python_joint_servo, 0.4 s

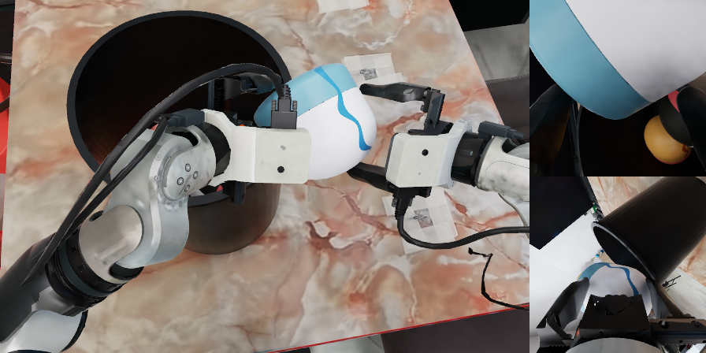R joints -3 -82 -10 -9 33 -9 44, 316 -195 574, 69 62 -37, -63 27 -72, 73. L joints -82 19 -42 -6 22 47 -71, 342 -95 588, 48 -62 -63, -65 23 -72, 73. Camera 64 -22 1044, 42 -11 -90, -24 -97 0
right.servo_j([-0.048, -1.423, -0.173, -0.157, 0.574, -0.149, 0.767])
right.gripper.move(0.073)
left.servo_j([-1.425, 0.328, -0.733, -0.113, 0.391, 0.829, -1.243])
left.gripper.move(0.073)

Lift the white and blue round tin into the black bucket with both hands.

right.servo_j([-0.686, -1.285, 0.282, -0.054, 0.461, -0.006, 0.813])
left.servo_j([-1.376, 0.433, -0.588, 0.018, 0.312, 0.571, -1.200])
